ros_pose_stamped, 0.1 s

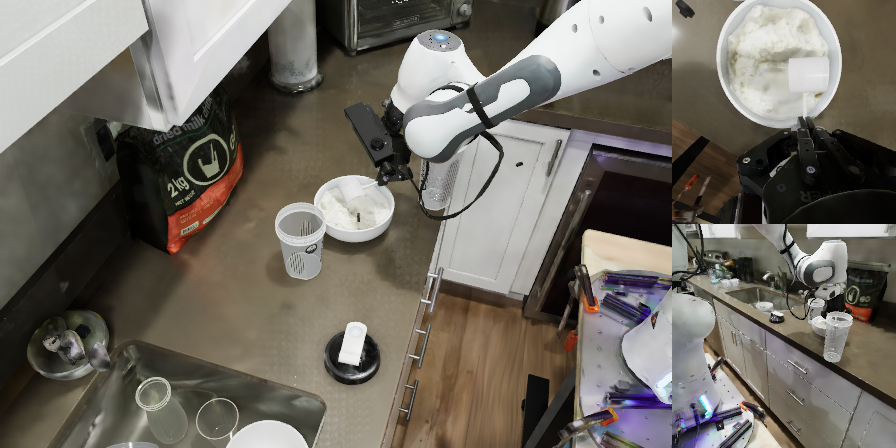R 590 -138 86, 23 -6 -97, 67 -71 21, 5. Camera 402 688 836, 23 -65 -72, -94 -33 0
pose: {position: {x: 0.5903, y: -0.1375, z: 0.0865}, orientation: {x: 0.920, y: 0.372, z: 0.095, w: 0.073}}
gripper: {position: 0.0048}

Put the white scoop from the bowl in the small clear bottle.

pose: {position: {x: 0.5890, y: -0.1368, z: 0.0986}, orientation: {x: 0.922, y: 0.368, z: 0.095, w: 0.073}}
gripper: {position: 0.0001}
